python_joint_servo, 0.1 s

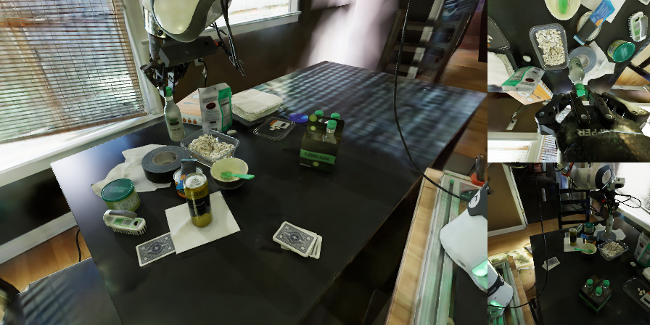R joints 3 32 4 -92 -14 144 25, 772 78 278, 36 -7 -93, 12 99 -2, 26. Camera 190 486 526, 50 -63 -60, -80 -60 -4
arm.servo_j([0.054, 0.551, 0.078, -1.611, -0.250, 2.506, 0.433])
arm.gripper.move(0.026)

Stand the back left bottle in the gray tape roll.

arm.servo_j([0.033, 0.718, 0.146, -1.370, -0.210, 2.414, 0.275])
arm.gripper.move(0.000)
